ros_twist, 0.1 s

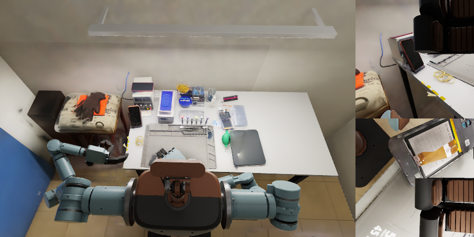R 298 76 22, -4 -1 -100, -97 -26 4, 116, tips -77 -51 121, -111 -182 109, -87 -196 105, -14 -81 61, 5 -92 53. L 352 411 125, 92 -2 -39, -1 -100 2, 147, tips -81 47 121, -118 210 87, -92 222 82, -12 82 61, 8 92 53. Camera -177 -11 1271, 54 2 -84, 3 -100 -1

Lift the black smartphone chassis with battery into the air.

right_twist: {linear: {x: 0.001, y: 0.006, z: -0.004}, angular: {x: 0.00, y: 0.00, z: 0.00}}
right_gripper: {position: 0.116}
right_thumb: {thumb_x: 0.000, thumb_y: 0.000, thumb_z: 0.000}
right_index: {index_x: 0.000, index_y: 0.000, index_z: 0.000}
right_middle: {middle_x: 0.000, middle_y: 0.000, middle_z: 0.000}
right_ring: {ring_x: 0.000, ring_y: 0.000, ring_z: 0.000}
right_little: {little_x: 0.000, little_y: 0.000, little_z: 0.000}
left_twist: {linear: {x: 0.000, y: 0.000, z: 0.000}, angular: {x: 0.00, y: 0.00, z: 0.00}}
left_gripper: {position: 0.147}
left_thumb: {thumb_x: 0.000, thumb_y: 0.000, thumb_z: 0.000}
left_index: {index_x: 0.000, index_y: 0.000, index_z: 0.000}
left_middle: {middle_x: 0.000, middle_y: 0.000, middle_z: 0.000}
left_ring: {ring_x: 0.000, ring_y: 0.000, ring_z: 0.000}
left_little: {little_x: 0.000, little_y: 0.000, little_z: 0.000}
